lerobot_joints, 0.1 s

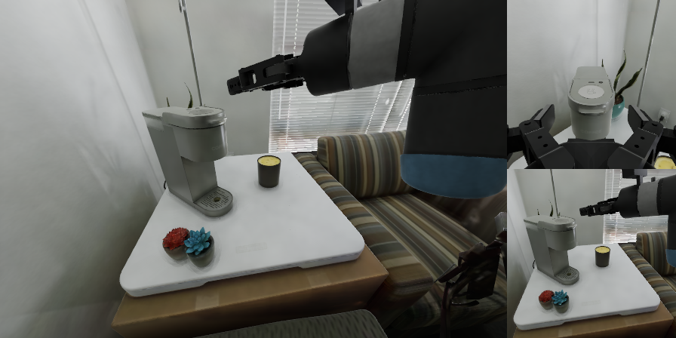R joints -177 -65 125 -227 -81 -2, 626 208 363, 95 20 -22, 21 -98 0, 85. Camera 386 412 378, 65 -56 -50, -66 -75 -2
{"j1.pos": -176.6, "j2.pos": -65.0, "j3.pos": 124.7, "j4.pos": -226.6, "j5.pos": -81.5, "j6.pos": -1.9, "grip.pos": 100}

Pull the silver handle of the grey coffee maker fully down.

{"done": true}
